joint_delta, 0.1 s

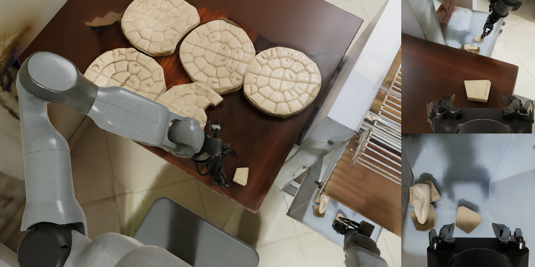R joints -2 46 -103 48 116 -5 -3, 512 -464 -285, 38 -1 -92, 8 -100 4, 69. L joints 140 51 -81 -112 -84 26 -1, 404 -1 59, 18 -52 -84, -95 -33 0, 86. Camera 133 -38 1217, 27 16 -95, 51 -86 0

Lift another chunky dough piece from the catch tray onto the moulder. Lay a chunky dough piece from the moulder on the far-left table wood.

R468542506445511498504501 L508539524525484469491495
